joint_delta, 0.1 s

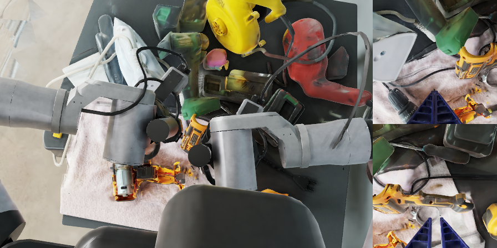R joints -74 -35 78 -121 -57 92 33, 264 -53 135, 21 -8 -97, -36 -93 0, 12. L joints -73 59 -79 -129 56 73 23, 313 102 157, 27 -13 -95, -46 -89 0, 3. Camera 125 27 1145, 18 2 -98, 12 -99 0

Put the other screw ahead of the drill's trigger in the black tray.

R491509517480491500531501 L497511497511504470557497
